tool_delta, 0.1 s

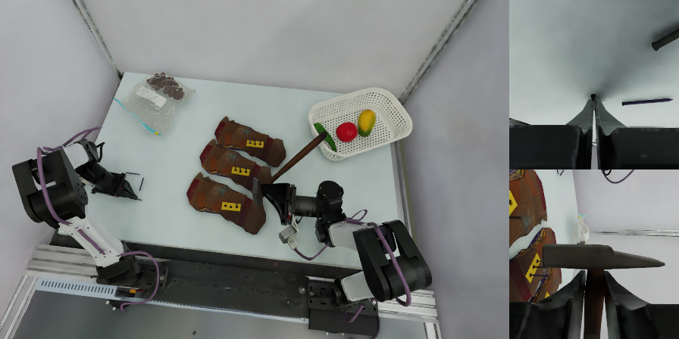R 46 792 341, -99 8 13, -8 -100 2, 20. L -395 943 381, 22 97 -6, 28 0 96, 1. Camera 955, 2 89 46, 100 -2 0

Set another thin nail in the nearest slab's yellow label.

R500500500500500500480 L500500500500500500499
